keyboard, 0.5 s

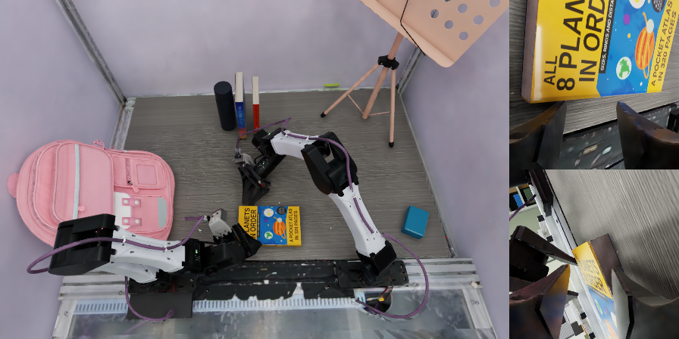R -57 928 429, -68 48 -56, 40 88 27, 41. L -44 928 279, 46 63 63, 73 -67 13, 45. Camera 964, -3 86 51, 100 4 0

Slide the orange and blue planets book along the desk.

R> s1 L> f1 x1
